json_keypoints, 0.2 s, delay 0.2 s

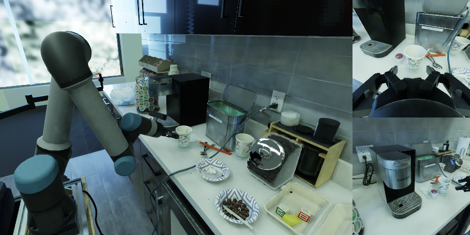R 553 124 116, 79 27 -55, 36 -93 5, 85. Camera 154 -648 599, 45 80 -41, 87 -49 0
{"arm": {"points": [458.5, 90.7, 182.3, 534.6, 172.4, 113.9, 571.9, 74.6, 118.9]}}

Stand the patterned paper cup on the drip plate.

{"arm": {"points": [441.2, 105.6, 104.6, 545.6, 176.9, 70.4, 563.7, 73.8, 71.0]}}
